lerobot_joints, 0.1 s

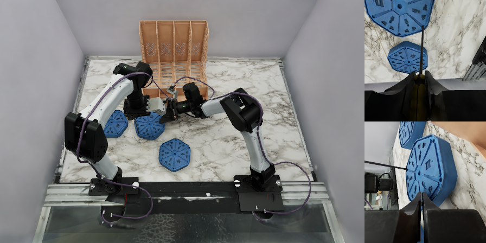R joints 37 129 70 28 -52 37, 299 110 44, -6 95 -31, 48 -25 -84, 0. L joints -25 92 85 -85 3 67, 248 225 170, -5 -3 -100, -100 2 5, 17. Camera -217 57 967, 48 -4 -88, -3 -100 3
{"right_j1.pos": 37.5, "right_j2.pos": 128.9, "right_j3.pos": 70.3, "right_j4.pos": 27.8, "right_j5.pos": -52.3, "right_j6.pos": 36.6, "right_grip.pos": 0, "left_j1.pos": -24.5, "left_j2.pos": 91.7, "left_j3.pos": 84.6, "left_j4.pos": -84.5, "left_j5.pos": 3.3, "left_j6.pos": 67.2, "left_grip.pos": 20}

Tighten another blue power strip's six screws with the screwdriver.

{"right_j1.pos": 37.5, "right_j2.pos": 129.3, "right_j3.pos": 70.3, "right_j4.pos": 25.9, "right_j5.pos": -51.2, "right_j6.pos": 35.5, "right_grip.pos": 0, "left_j1.pos": -24.9, "left_j2.pos": 85.5, "left_j3.pos": 78.1, "left_j4.pos": -83.9, "left_j5.pos": 3.2, "left_j6.pos": 97.7, "left_grip.pos": 1}
